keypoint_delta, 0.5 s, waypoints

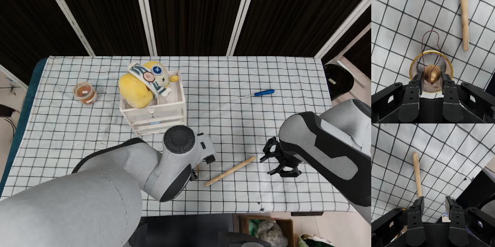R 280 712 133, -32 93 -19, 48 -1 -88, 35. L 12 770 145, 7 100 1, 38 -1 -93, 26. Camera 870, 1 93 37, 100 -1 0

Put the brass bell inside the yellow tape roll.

R500500500498499504502500496 L499522501490500524510499476
